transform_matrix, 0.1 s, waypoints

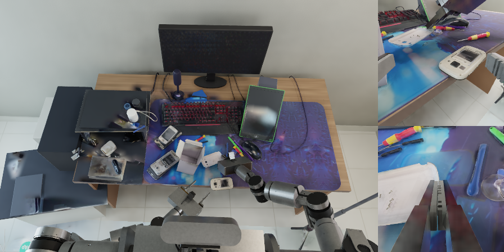R 533 -125 48, 65 39 -65, 31 -92 -24, 1. L 355 -12 77, 74 -62 -25, -64 -77 0, 78. Camera -44 12 1402, 48 3 -87, 4 -100 -1
right matrix: 0.691 0.313 0.652 0.533 0.050 -0.920 0.388 -0.125 0.721 -0.236 -0.651 0.048; gripper: 0.001
left matrix: 0.188 -0.643 0.743 0.355 -0.158 -0.766 -0.623 -0.012 0.969 0.000 -0.245 0.077; gripper: 0.078

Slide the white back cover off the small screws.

right matrix: 0.690 0.320 0.649 0.525 0.056 -0.918 0.392 -0.130 0.721 -0.234 -0.652 0.054; gripper: 0.000
left matrix: 0.185 -0.645 0.741 0.356 -0.153 -0.764 -0.627 -0.011 0.971 0.002 -0.240 0.076
